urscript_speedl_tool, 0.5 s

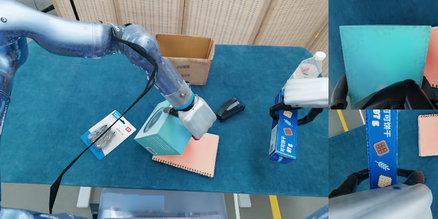R 338 505 307, -6 98 -17, -93 0 36, 40, tips 11 94 115, 2 127 141, -8 83 87, -26 81 81, -40 82 67. L 52 548 327, -52 81 27, 71 59 -39, 95, tips 20 75 129, 31 160 133, 33 87 88, 41 86 64, 54 83 51. Camera 697, 1 83 56, 100 -1 0

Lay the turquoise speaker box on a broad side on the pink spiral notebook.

speedl(in_tool([0.000, 0.000, 0.000, 0.00, 0.00, 0.00]), a=5) # right
rq_move(255) # right
set_thumb([0.000, 0.000, 0.000]) # right
set_index([0.000, 0.000, 0.000]) # right
set_middle([0.000, 0.000, 0.000]) # right
set_ring([0.000, 0.000, 0.000]) # right
set_little([0.000, 0.000, 0.000]) # right
speedl(in_tool([-0.001, 0.103, -0.016, 0.71, 0.00, 0.00]), a=5) # left
rq_move(127) # left
set_thumb([0.000, 0.000, 0.000]) # left
set_index([0.000, 0.000, 0.000]) # left
set_middle([0.000, 0.000, 0.000]) # left
set_ring([0.000, 0.000, 0.000]) # left
set_little([0.000, 0.000, 0.000]) # left
